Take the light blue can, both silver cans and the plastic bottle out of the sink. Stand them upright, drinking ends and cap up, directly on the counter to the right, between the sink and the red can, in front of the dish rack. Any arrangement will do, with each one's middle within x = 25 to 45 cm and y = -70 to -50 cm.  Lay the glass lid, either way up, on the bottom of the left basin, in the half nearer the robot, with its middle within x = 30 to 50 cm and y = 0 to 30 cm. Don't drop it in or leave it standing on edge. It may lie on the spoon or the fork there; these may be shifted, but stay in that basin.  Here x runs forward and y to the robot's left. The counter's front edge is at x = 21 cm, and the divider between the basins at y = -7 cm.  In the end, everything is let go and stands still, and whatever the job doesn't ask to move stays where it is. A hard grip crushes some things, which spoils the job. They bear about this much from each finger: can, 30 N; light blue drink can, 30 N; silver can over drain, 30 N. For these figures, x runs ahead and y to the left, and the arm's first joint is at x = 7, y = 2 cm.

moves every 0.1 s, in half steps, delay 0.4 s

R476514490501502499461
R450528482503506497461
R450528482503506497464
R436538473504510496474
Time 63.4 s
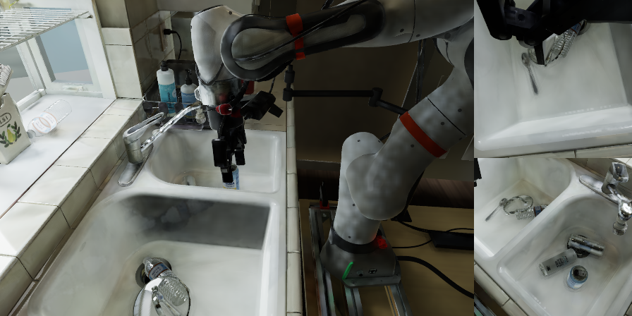C536 R502611395515595473471478407087e610534398

R426542472504512493484
R415546466506514494494
R426534472503512494500
R425538470504514493500
R422542470504516493500
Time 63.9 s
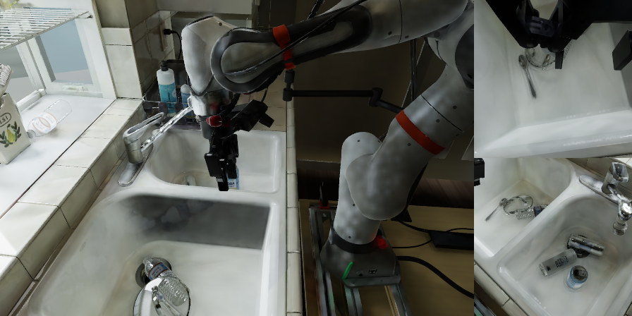C536 R497616393515596475468481407051e604532398

R415548469506518492500
R429538472504514493500
R426542469503518492500
R422546468503520492500
R416552465504524490500
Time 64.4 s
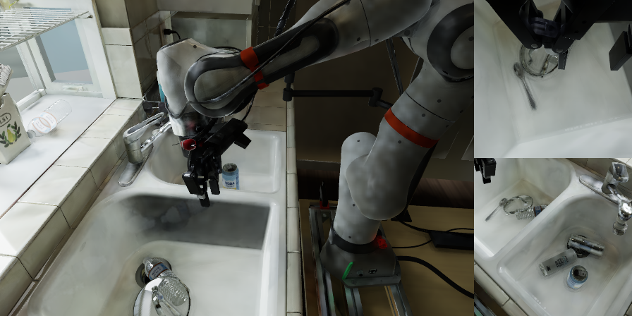C536 R485626389517596478460487409048e589529398

R429542469503520492500
R426546466504522493500
R424548466506526492500
R419552462508530491500
R432542469507524493500
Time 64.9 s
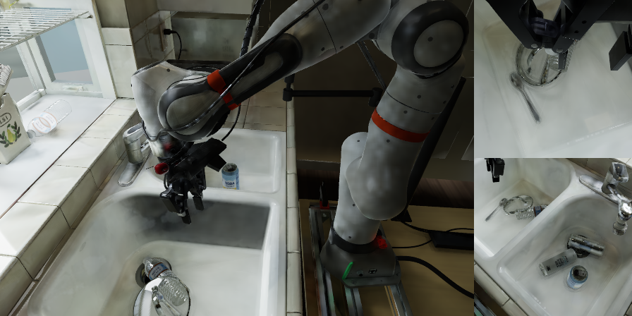C536 R476635385520596480452492413048e575529398

R429548469510522493500
R426552472514524491500
R421558469517526491500
R432548475514520494500
R431554473514520494500
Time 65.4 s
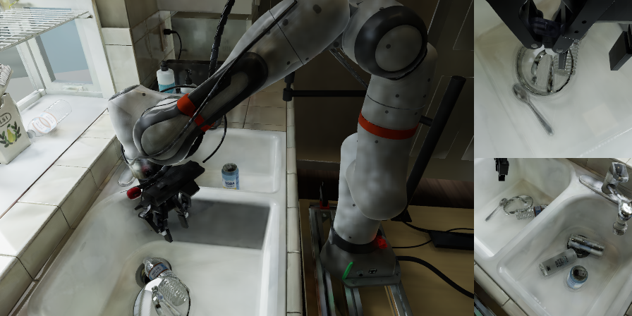C536 R465645379523595480439498421048e559532398

R429560475517522494500
R426566472518526493500
R436554476514520494500
R439560476514520494500
R442560479514518497500
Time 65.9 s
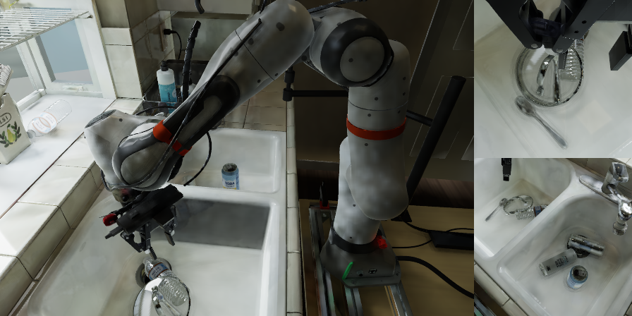C536 R457654375525596484430506429048e547536398

R445558482514518497500
R449554483514516497500
R459536490510512499500
R466530494508510500500
R473526499507508501500
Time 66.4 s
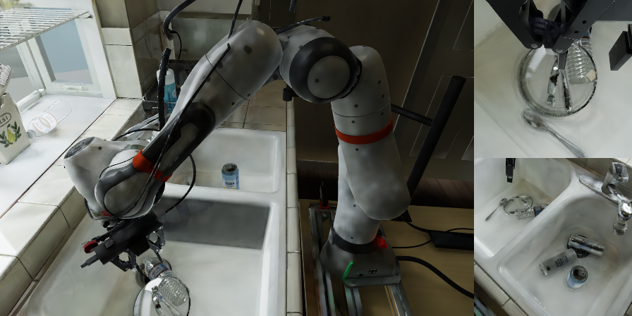C536 R449666370527596489422515439048e535543396

R477524500507506501500
R480522500507506501500
R480520500507504501500
R480518500507504501500
R482518501506504503500
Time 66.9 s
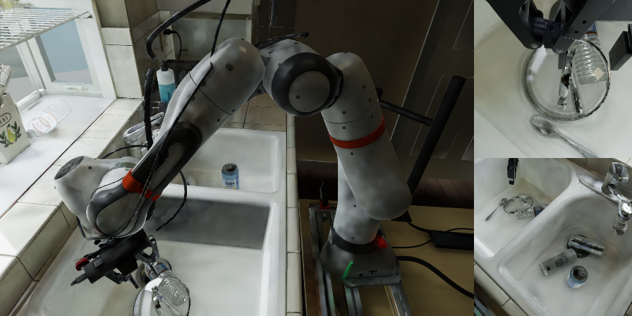C536 R445674368529595491419519444048e527548395

R482518501504506501500
R482514501504504501500
R483508503
R482502501
R483500500
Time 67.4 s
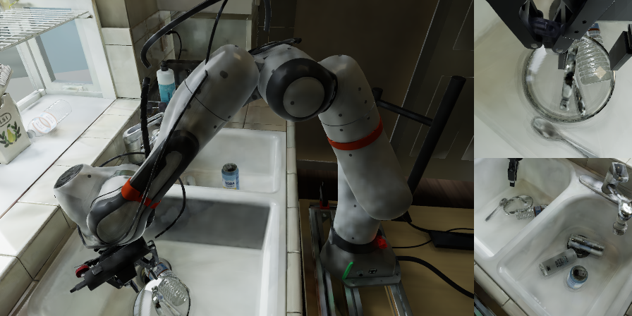C536 R445677367529595492418520446048e526550394

R484498501
R484498501
R487500501
R490500501
R496502501
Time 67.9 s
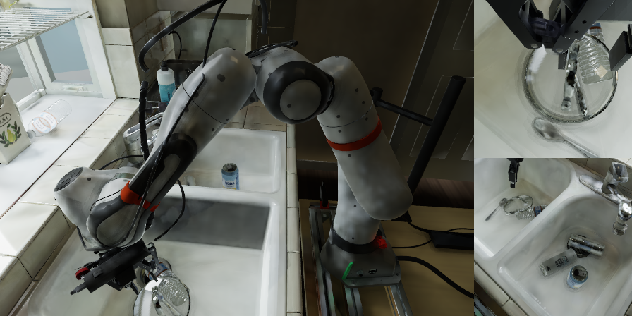C536 R445679367529595492418521447048e524551394

hold
hold
hold
hold
hold
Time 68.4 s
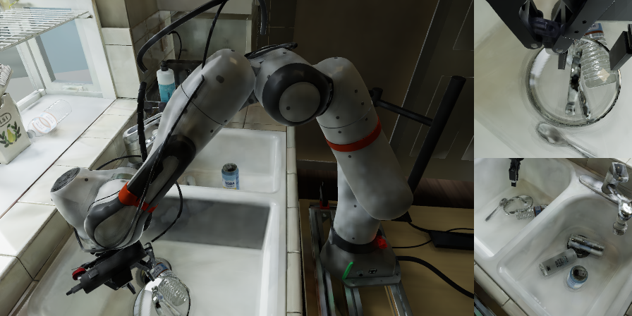C536 R443679367528596494417521448048e524552393

R504524501503506500500
R508552503506512500500
R514576500508514500500
R521590499508516500500
R527586496507510499500
R528574494504506499500
R530562493
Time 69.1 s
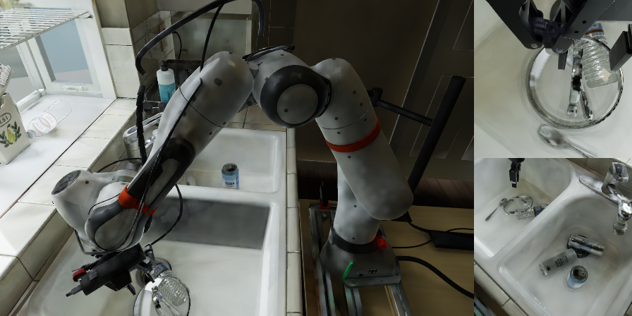C536 R443683368528596494415522452048e522554392

R528554494
R525542494
R523534497
R518522499
R516512501
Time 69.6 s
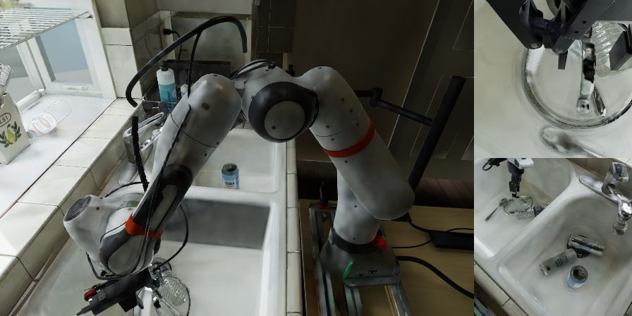C536 R446698366529596496414524456048e518559390

R514506503
R513502501
R511500503
R513500501
R513500501499500501460
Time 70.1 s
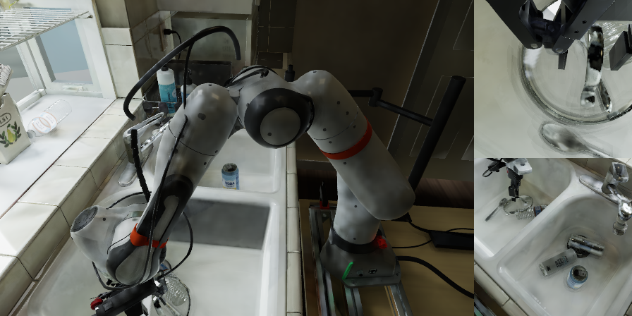C536 R448702365529596496414524456048e516561390

R511498503499500501460
R511496503500500500463
R507492501500500500474
R504490501500500500484
R503490500499500501491
R501490501500500500491
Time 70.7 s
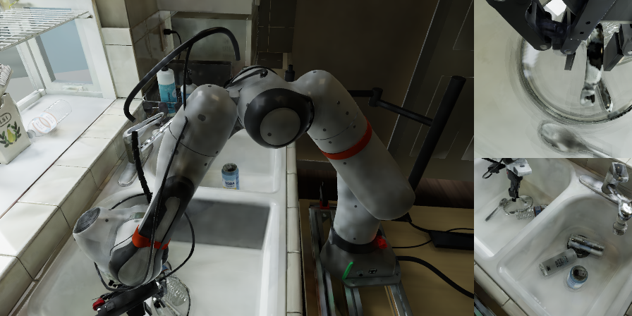C536 R448703365528596496413524456030e516561390

R500490500500500500491
R500490500
R500494500
hold
hold
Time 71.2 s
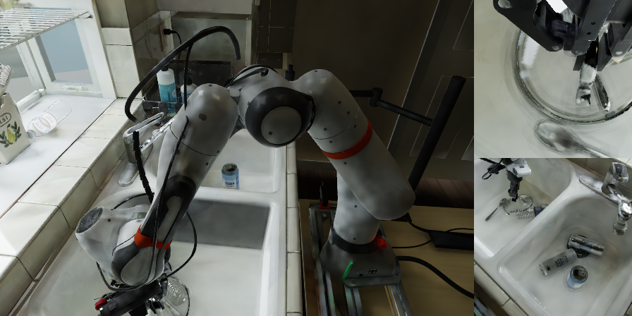C536 R449703365528596496413524456017e517560390

R506490503
R513480507
R521462513
R531446520
R537436523
R541430524
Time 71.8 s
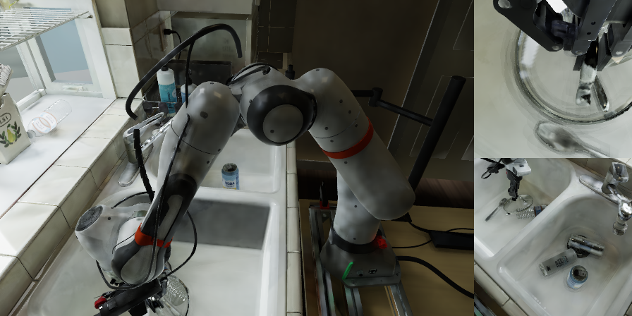C536 R449702366528596496413523456017e518559390

R534448517
R524466510
R516484504
R508496503
R504500501
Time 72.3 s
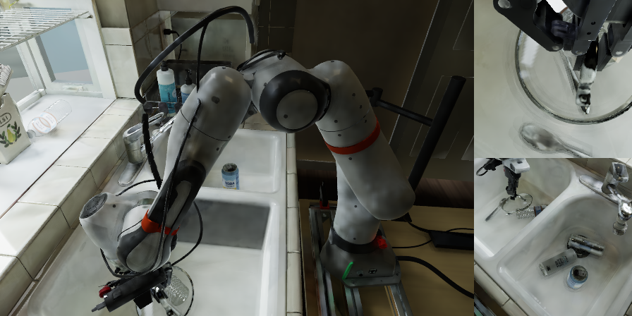C536 R454693369527596497413523457017e523553391

hold
hold
hold
R497500494
R496500493
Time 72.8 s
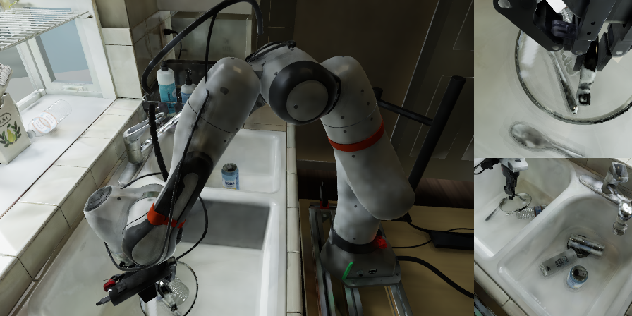C536 R456691370528596497413524457017e526550392

R496500493
R496500496
R494500497
R494500500
R494502500
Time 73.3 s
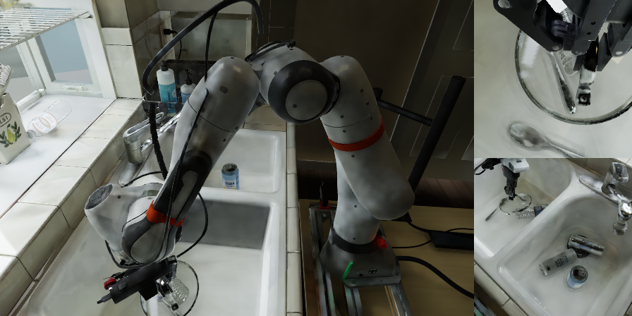C536 R456691370528596496413524456017e526550392

R497502500
R499504499
R499504499
R499504499
R518498504493494501490
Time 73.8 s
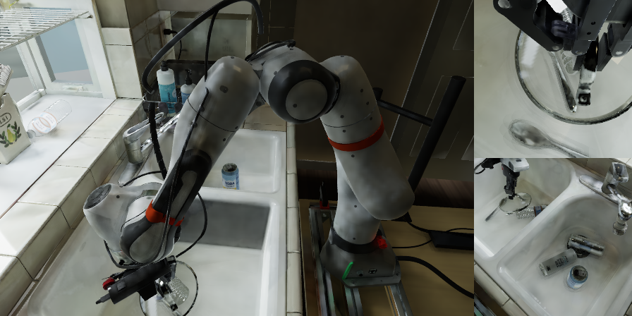C536 R456690370528596496413524456017e526550392

R540490508487488501490
R569486515482480504490
R592482524477478506490
R598476527479478510490
R606476529480478511490
R610480531480476514490
R610484531482476516490
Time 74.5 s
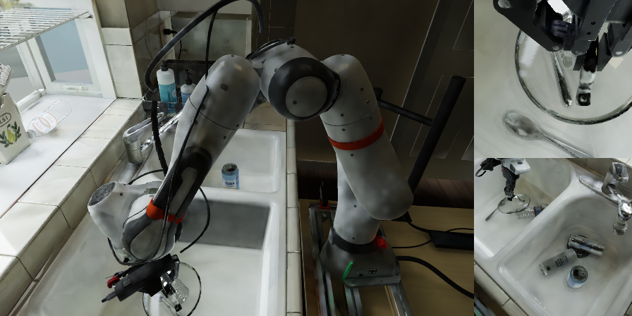C536 R461691370531595490417521448017e528548394

R608502534482478513490
R603518538482478510490
R591528537484480507490
R575544535486482506490
R558552530489486506490
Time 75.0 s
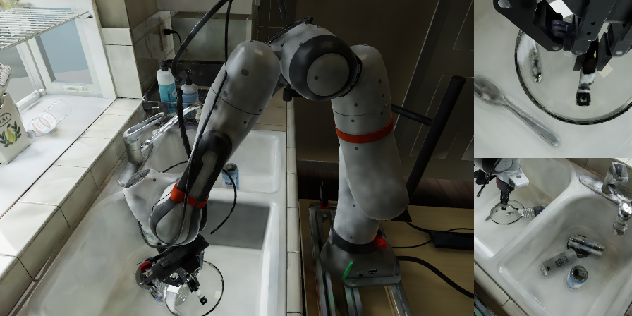C536 R476689373530593481425511435017e536542398

R542548523492490506490
R527552515494494506490
R518552510497496506490
R511548508500496506490
R508542506
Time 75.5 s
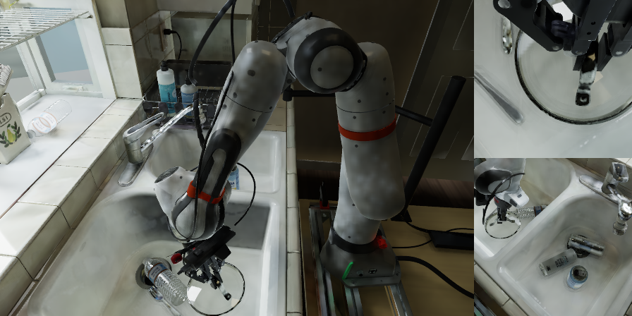C536 R490696379533591473433502426017e538541401

R506536506
R501532507
R499524507
R497524506
R496524507
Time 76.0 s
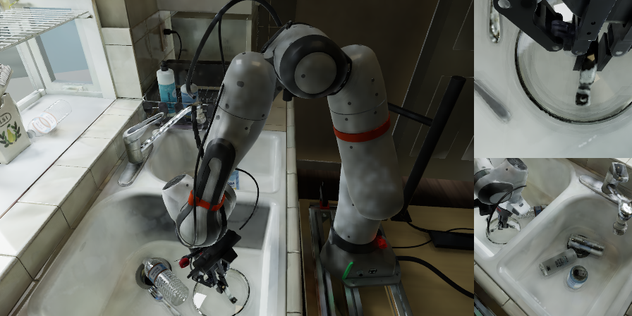C536 R493703379533590472435501424017e533544402

R496526507
R496522507
R497518506
R496512507
R496510507
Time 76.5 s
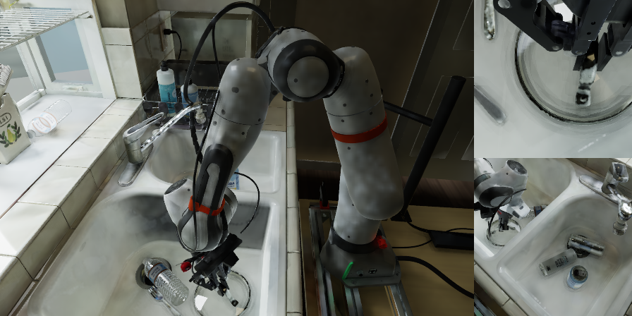C536 R493706379533590473435501424017e531545402

R496508507
R496508507
R500506506
R503504506
R506502503
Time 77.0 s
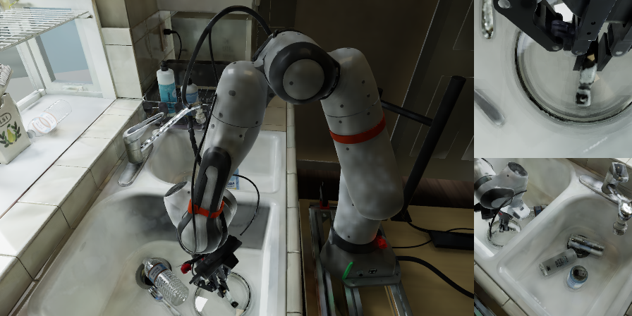C536 R493708379533590473435500424017e530547403

R507502504
R508500503
R507500501
R507500501
R507500501
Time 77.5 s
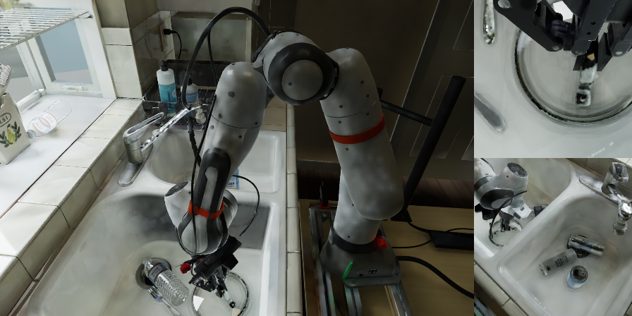C536 R492709380531591473435499424017e529547403

R506498500
R504498501
R504498501
R504498501
R504498501
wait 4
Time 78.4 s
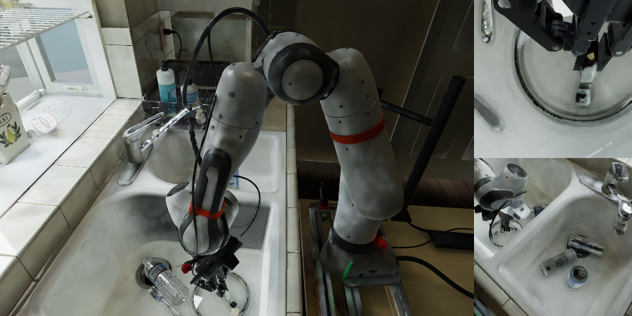C536 R492709380531591473435499424017e529547403

hold
R499498499500502500531
R499498499500502500531
R499498499500500500530
R494498500500500500520
R493498499500500500511
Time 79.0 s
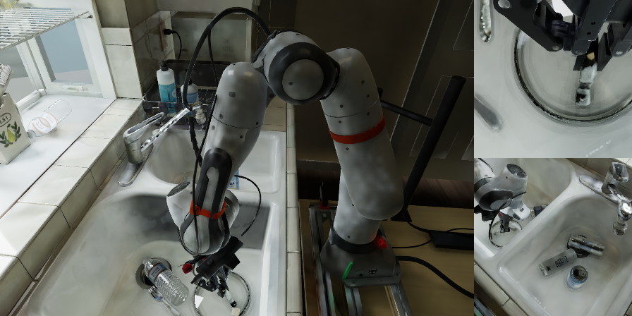C536 R493709380531591473435500424018e530547403

R493498499
R493498499
R494498500
R496500499
R496500499
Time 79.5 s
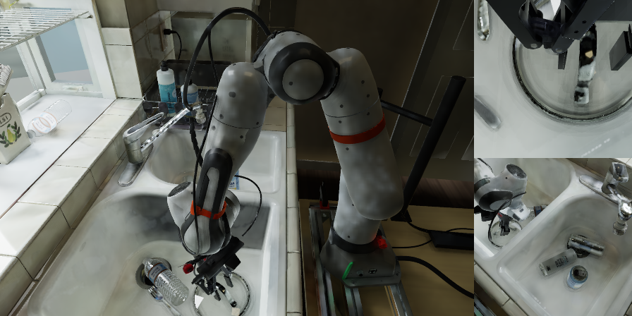C536 R493709380531591473435500424049e530547403

hold
hold
hold
R496472504
R489444511
R470406521
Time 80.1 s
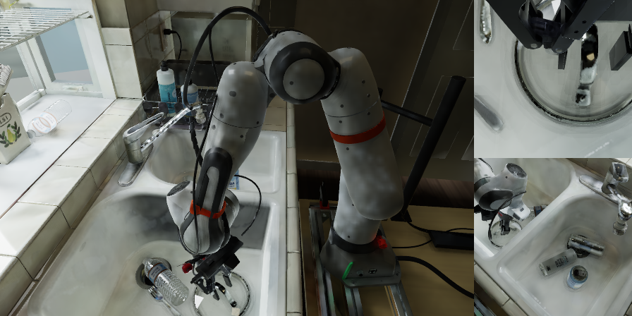C536 R492708380531591473435500424049e530546403

R456378530504500501500
R429372537508500500500
R410376537511500500500
R404404534513500501500
R405432527511500500500
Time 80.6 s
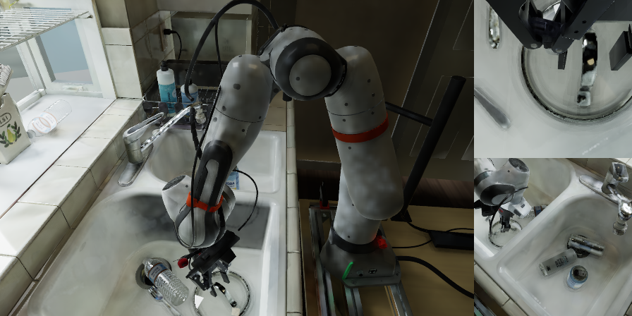C536 R490702381532591472435500424049e533544403

R411456524510500499500
R436480516507500499500
R429500514507500499500
R419516516506500497500
R405522519506500497500
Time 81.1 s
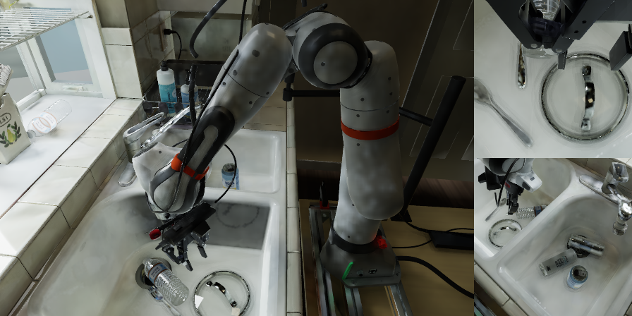C536 R474680386530592477434503425049e542538402

R421526514
R421540514504500496539
R426548514504498496539
R428552513504498496536
R432552511504498496527
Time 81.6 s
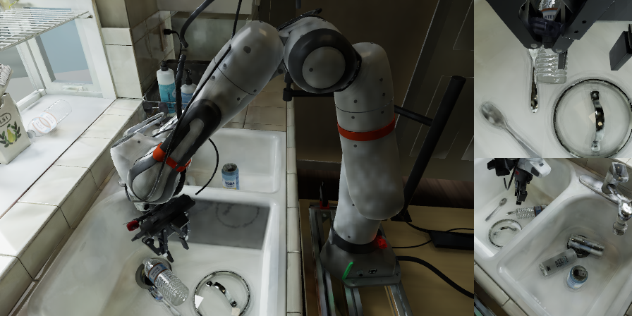C536 R459676389529593479432504426049e536542403

R452542509504498496517
R466544506504498496508
R476544504
R483544503
R486544503
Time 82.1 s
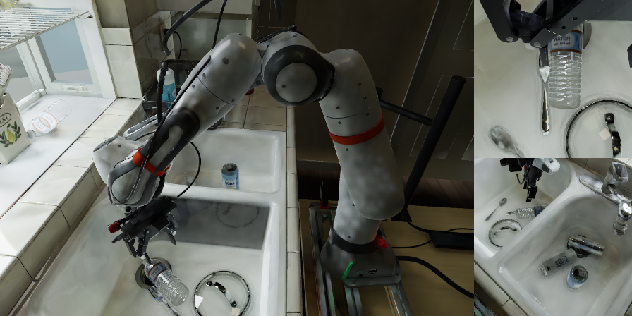C536 R450680391530593480432506427084e528548404

R487542504
R486540506
R484540504
R484540504
R484536504
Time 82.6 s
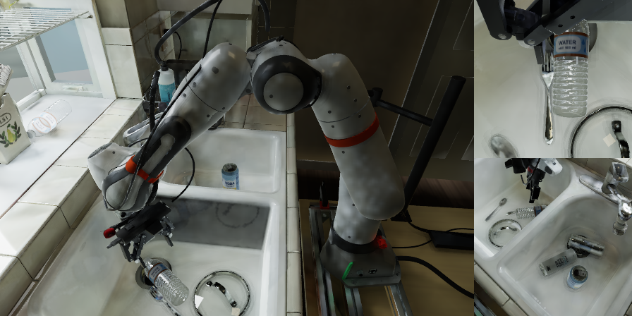C536 R447685391531593480432507427088e524552404

R486532503506498503500
R486526503506498503500
R486524503504498504500
R486522503
R486524506
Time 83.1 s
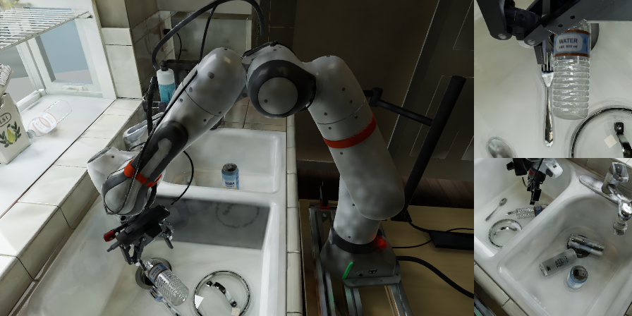C536 R447688392532592480432508427088e522554404

R490522504
R493516501
R494510500
hold
hold
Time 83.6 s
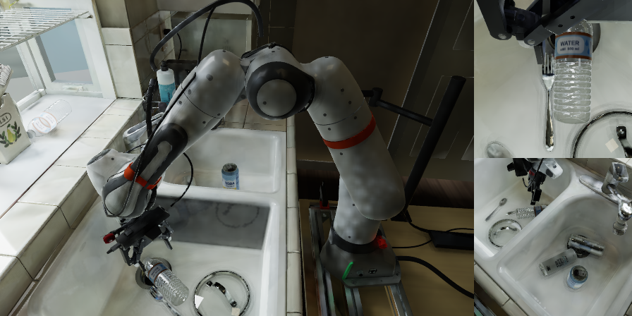C536 R446690392531593482432508427088e521555404

R501496501
R501496501
R503496500
R503496500
R503496500
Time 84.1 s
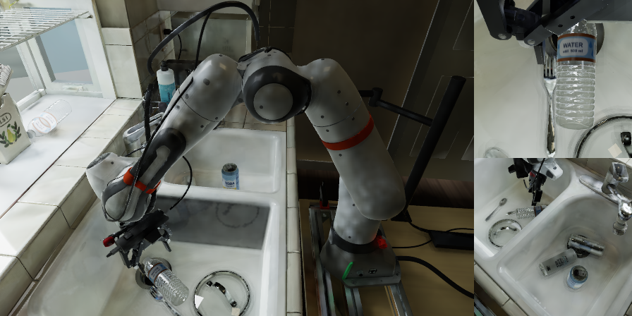C536 R445691392531593482433508427088e519557404

R503496500
R503496500
R503496500
R504522499500500497500
R506550497500502494500
R508576497500504492500
R507596496500506492500
R503598494500504494500
R500590494
R499580493
R499570493
R499556493
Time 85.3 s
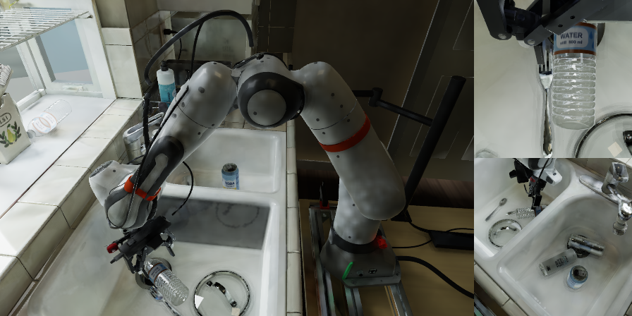C536 R447699392534592482432511427088e517560404

R497546494
R496534496
R493524496
R492516497
R492512497
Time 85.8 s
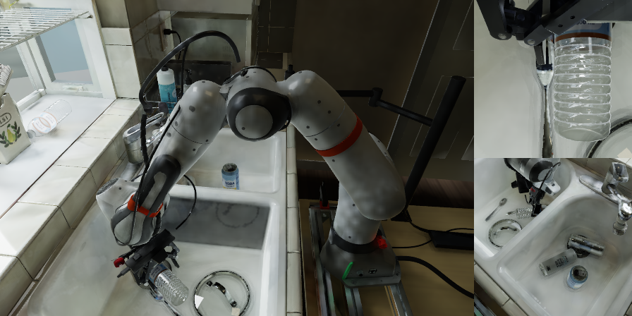C536 R449712391535592482432512428088e512567404

R492512497
R494512497
R496512496500502500465
R497510497500502500465
R497506497500502500468
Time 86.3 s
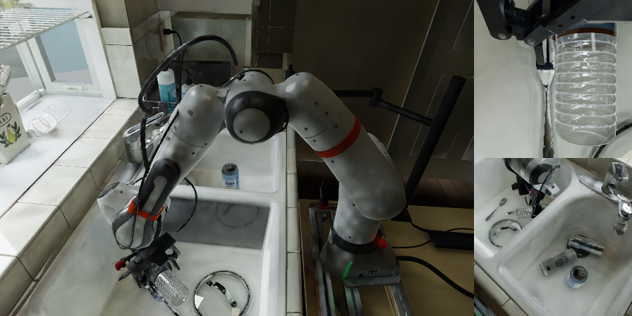C536 R449714391535592482432512428088e511569404

R497502497499502501479
R500498497499502501489
R500498497500502500493
R504498499500500500494
R503498500500500500494
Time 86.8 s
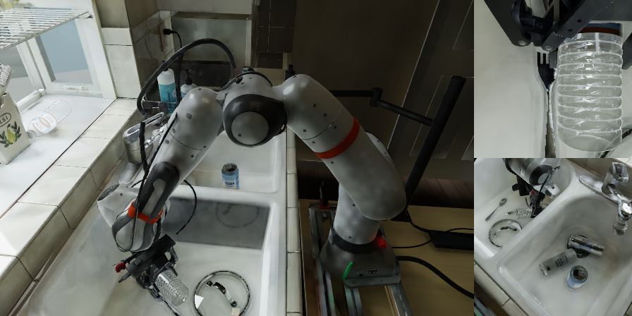C536 R448716391535592482432512428062e510570404

R503498500
R503498500
R503498500
R503498500
R508478497
R513460496
R521422493
R533386493
R541366493
R548358494
R545392497
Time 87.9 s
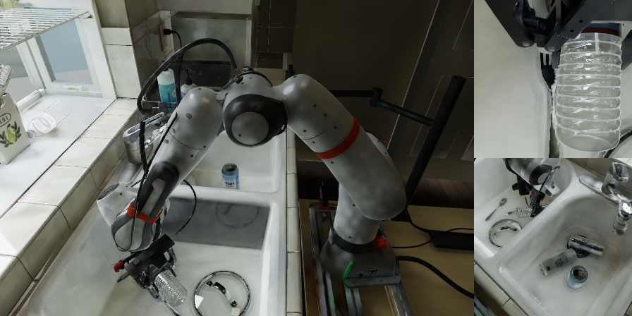C536 R448715391534592482431511428060e511568403

R541430498
R534464500
R530486501
R520492500
R510492501
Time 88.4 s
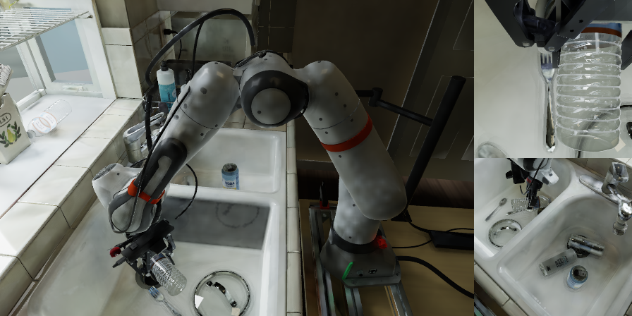C536 R449697389532593482431510428060e519557402

R501492501
R496492501
R496494501
R496498501
hold
